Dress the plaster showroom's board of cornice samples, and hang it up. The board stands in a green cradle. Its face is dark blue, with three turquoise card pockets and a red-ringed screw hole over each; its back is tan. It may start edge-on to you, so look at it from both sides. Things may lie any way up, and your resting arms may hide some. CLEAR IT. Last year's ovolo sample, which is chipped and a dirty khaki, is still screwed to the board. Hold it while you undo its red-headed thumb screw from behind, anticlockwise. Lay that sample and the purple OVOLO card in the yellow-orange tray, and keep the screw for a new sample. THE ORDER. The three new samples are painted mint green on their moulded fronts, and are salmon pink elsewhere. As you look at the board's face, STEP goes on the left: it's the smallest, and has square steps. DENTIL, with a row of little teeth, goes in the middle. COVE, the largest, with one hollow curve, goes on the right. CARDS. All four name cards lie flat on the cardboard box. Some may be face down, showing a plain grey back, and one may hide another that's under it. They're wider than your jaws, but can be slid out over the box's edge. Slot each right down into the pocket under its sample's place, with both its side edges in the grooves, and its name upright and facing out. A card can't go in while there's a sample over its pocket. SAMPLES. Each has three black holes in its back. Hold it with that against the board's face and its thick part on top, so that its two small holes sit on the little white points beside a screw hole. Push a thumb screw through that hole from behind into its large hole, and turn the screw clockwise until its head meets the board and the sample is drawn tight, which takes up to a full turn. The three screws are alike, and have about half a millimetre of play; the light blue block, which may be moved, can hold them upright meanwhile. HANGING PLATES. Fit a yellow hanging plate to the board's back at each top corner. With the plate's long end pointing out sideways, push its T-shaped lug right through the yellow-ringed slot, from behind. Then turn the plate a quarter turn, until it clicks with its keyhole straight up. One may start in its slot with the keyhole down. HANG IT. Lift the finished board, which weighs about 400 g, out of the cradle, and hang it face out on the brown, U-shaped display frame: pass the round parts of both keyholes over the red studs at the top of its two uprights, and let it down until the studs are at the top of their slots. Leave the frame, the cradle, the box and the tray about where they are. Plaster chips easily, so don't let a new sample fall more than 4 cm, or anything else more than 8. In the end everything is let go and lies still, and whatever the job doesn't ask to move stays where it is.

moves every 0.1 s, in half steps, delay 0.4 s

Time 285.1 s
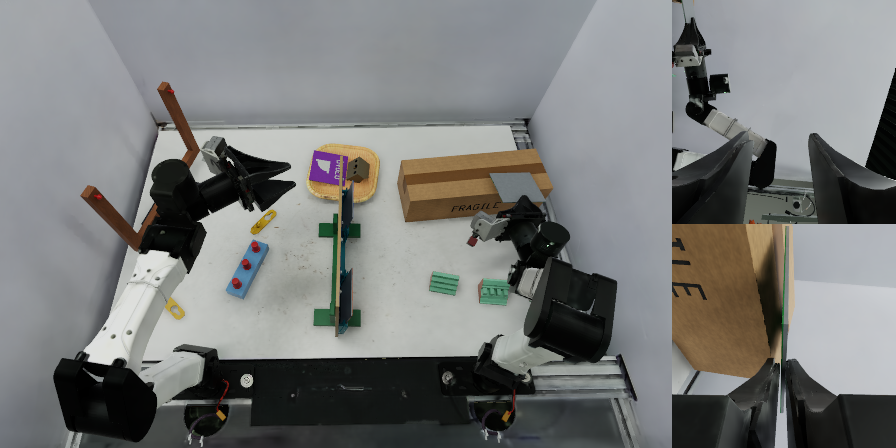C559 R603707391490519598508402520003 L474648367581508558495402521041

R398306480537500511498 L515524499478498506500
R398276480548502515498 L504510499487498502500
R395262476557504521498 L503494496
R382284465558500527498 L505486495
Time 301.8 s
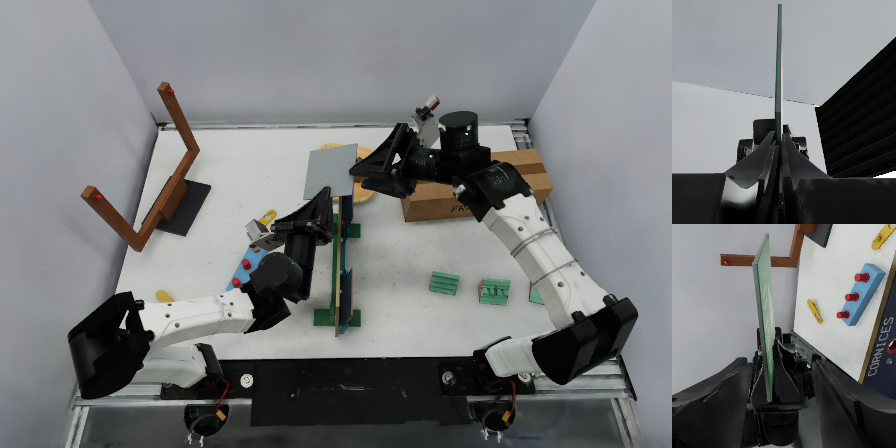C559 R505652370418537544543590505042 L489658365511484598458410490003

R498462512514504503500
R502458511516504503500
R502460511514504503500
R502462511514504503500
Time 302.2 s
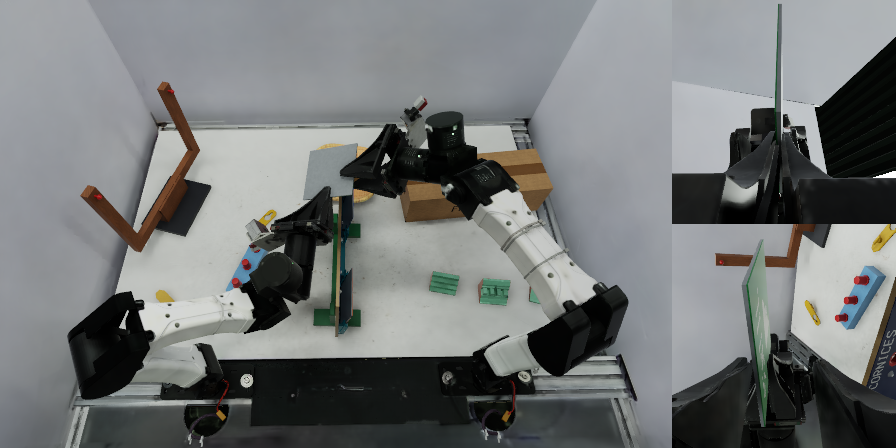C559 R502654372418538543544590506042 L489658365511484598458410490003

R500466508512504502460
R501480506508502502460
R502494502504500499473
hold
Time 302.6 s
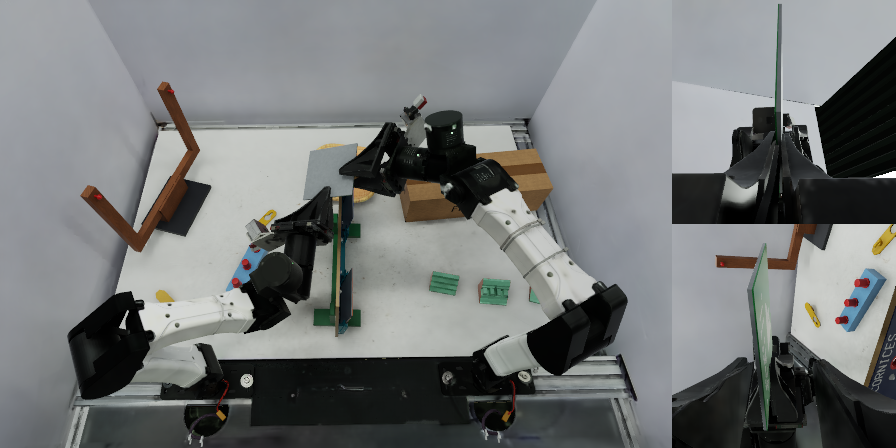C559 R501653372418537544544590507042 L489658365511484598458410490003

hold
hold
hold
hold
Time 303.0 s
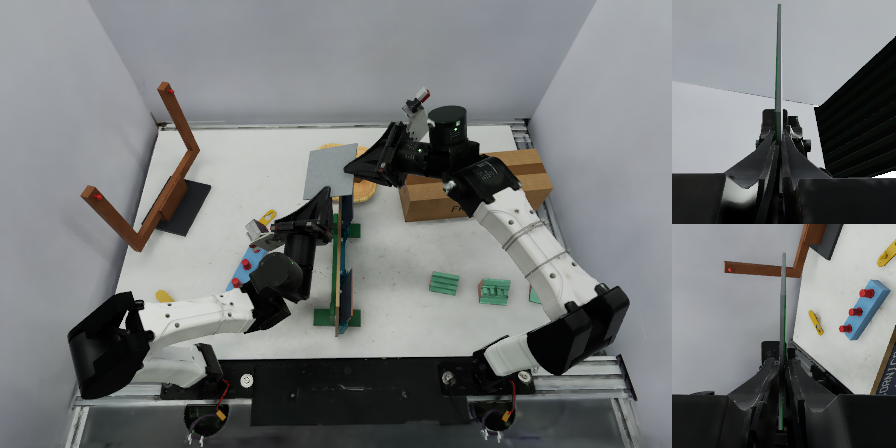C559 R502650373418534546543590510003 L489658365511483598458410489003

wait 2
L500502500500500500522
L500502500500500500522
L500502500500500500519
R500504500
R500506500
